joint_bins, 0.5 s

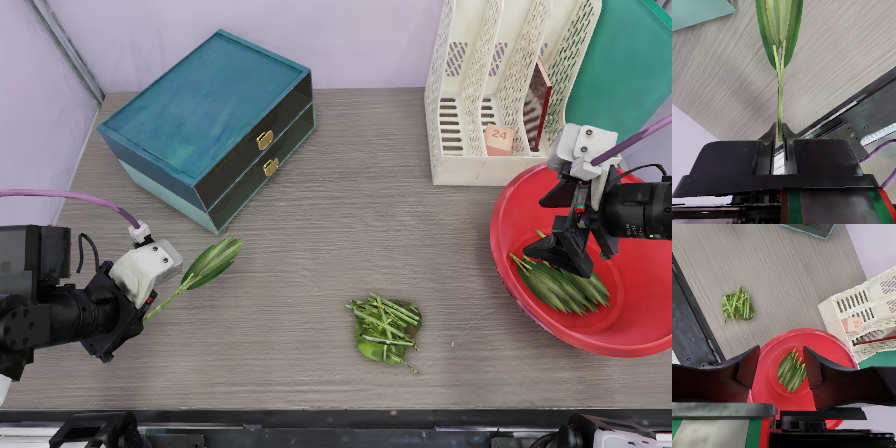R joints -9 69 70 -65 -46 -67, 263 -244 241, 41 67 -62, 90 -41 15, 71. L joints 3 47 43 -62 15 45, 167 296 130, 40 -24 -88, -68 -72 -11, 6. Camera -7 4 707, 50 2 -86, 1 -100 -2

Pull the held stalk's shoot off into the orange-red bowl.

154 126 129 138 131 129 212 53 152 148 143 106 107 4
